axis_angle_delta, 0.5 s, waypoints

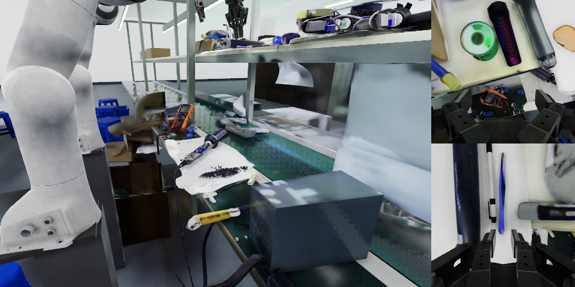R 640 -21 512, 18 2 -98, 6 -100 -1, 22. L 629 350 616, 23 -6 -97, -27 -96 0, 85. Camera 147 -904 399, 38 86 -34, 91 -41 0

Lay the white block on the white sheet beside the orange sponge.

right position: -5.5 -7.3 1.5; rotation: 0.17 0.28 0.94 7.6; gripper: 2.3
left position: 0.0 0.0 0.0; gripper: 8.5
